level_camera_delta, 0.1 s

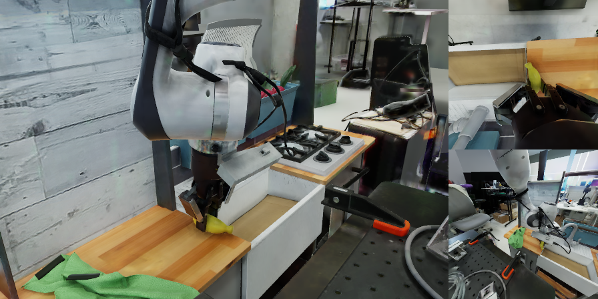R -33 415 642, -8 99 7, -64 0 -77, 25. Camera 434, 0 38 93, 100 0 0

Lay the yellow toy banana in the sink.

R502500498500500499475
